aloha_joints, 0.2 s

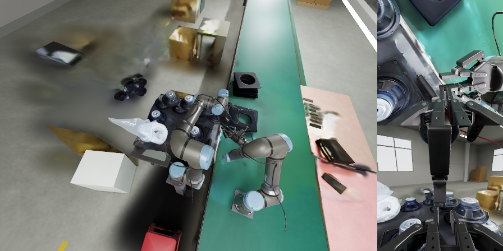R joints -55 -124 -130 73 120 -1, 475 52 250, 44 90 0, 90 -44 0, 24. L joints -92 -94 -94 -90 77 25, 473 67 287, -12 -24 -96, -43 -87 26, 7. Camera -263 91 1304, 51 19 -84, 37 -93 1
[-1.610, -1.633, -1.634, -1.575, 1.352, 0.433, 0.08, -0.956, -2.172, -2.271, 1.277, 2.087, -0.014, 0.27]

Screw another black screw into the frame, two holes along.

[-1.620, -1.626, -1.610, -1.600, 1.351, 0.422, 0.00, -0.956, -2.172, -2.271, 1.277, 2.087, -0.014, 0.28]
